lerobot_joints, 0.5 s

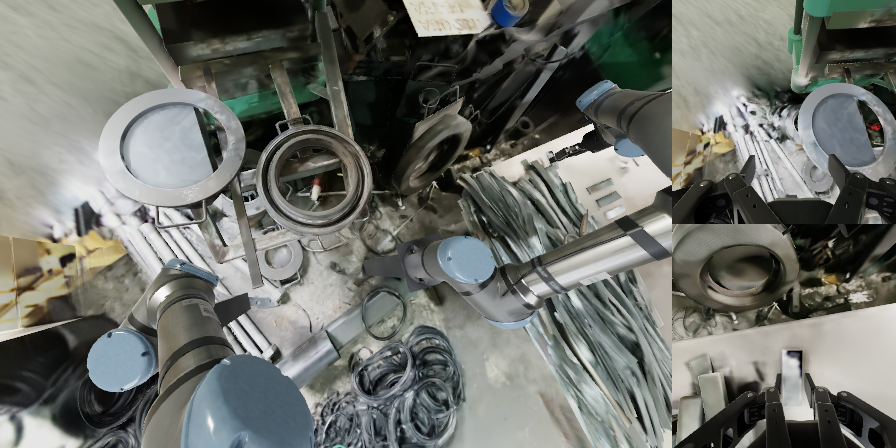R joints -148 -127 -88 -56 90 -58, 240 -1033 19, 0 0 -100, -1 -100 0, 32. L joints -44 -54 -111 -87 71 42, 370 447 405, 44 -1 -90, 0 -100 1, 88. Camera 72 2 759, 16 -16 -97, -26 -96 12
{"right_j1.pos": -148.5, "right_j2.pos": -127.0, "right_j3.pos": -87.6, "right_j4.pos": -55.6, "right_j5.pos": 90.0, "right_j6.pos": -58.3, "right_grip.pos": 36, "left_j1.pos": -44.1, "left_j2.pos": -53.7, "left_j3.pos": -111.2, "left_j4.pos": -86.7, "left_j5.pos": 71.0, "left_j6.pos": 42.3, "left_grip.pos": 100}

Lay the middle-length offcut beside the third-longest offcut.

{"right_j1.pos": -148.5, "right_j2.pos": -127.1, "right_j3.pos": -87.7, "right_j4.pos": -55.6, "right_j5.pos": 90.0, "right_j6.pos": -58.2, "right_grip.pos": 33, "left_j1.pos": -44.1, "left_j2.pos": -53.7, "left_j3.pos": -111.2, "left_j4.pos": -86.7, "left_j5.pos": 71.0, "left_j6.pos": 42.3, "left_grip.pos": 100}
